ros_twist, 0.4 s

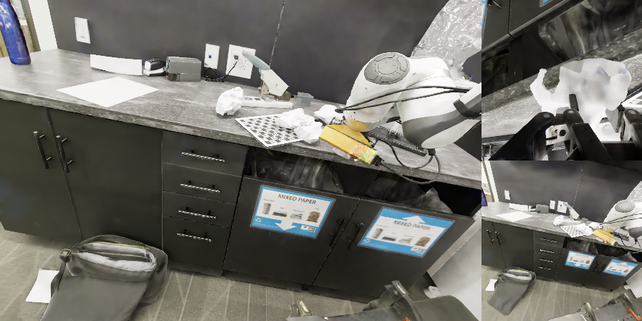R 602 -148 51, 52 -43 -73, 73 68 12, 35. Camera 28 361 347, 81 -25 -53, -19 -97 17

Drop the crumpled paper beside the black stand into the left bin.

twist: {linear: {x: -0.091, y: 0.051, z: -0.053}, angular: {x: -0.16, y: -0.02, z: -0.06}}
gripper: {position: 0.000}
